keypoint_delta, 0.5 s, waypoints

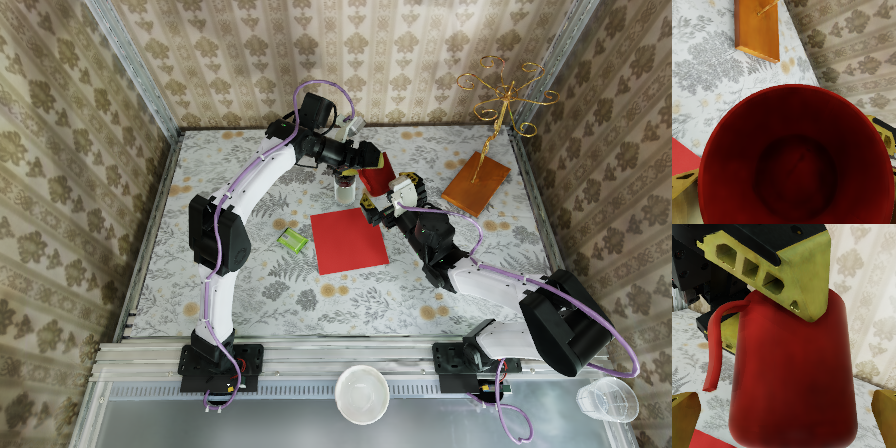R 96 704 505, -45 2 89, 87 -18 45, 93. L 64 691 554, 85 52 0, 47 -77 -42, 81. Camera 933, -2 87 50, 100 2 0

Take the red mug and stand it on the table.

R522493459498503500507501502 L529519501493534532482492555
